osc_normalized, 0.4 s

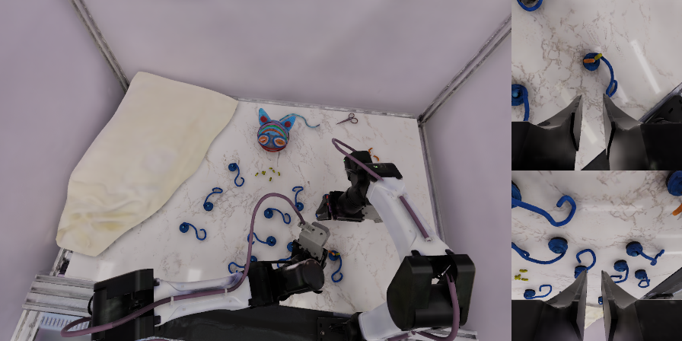R 298 -214 93, -8 15 -99, -100 -3 7, 15. L 170 -197 104, 54 -64 -55, -51 -77 39, 22. Camera 54 -30 864, 44 2 -90, 6 -100 1

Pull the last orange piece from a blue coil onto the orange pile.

[-0.256, -0.205, -0.013, 0.075, 0.234, -0.241, 0.63, 0.026, -0.134, -0.028, -0.098, 0.089, 0.054, 0.50]
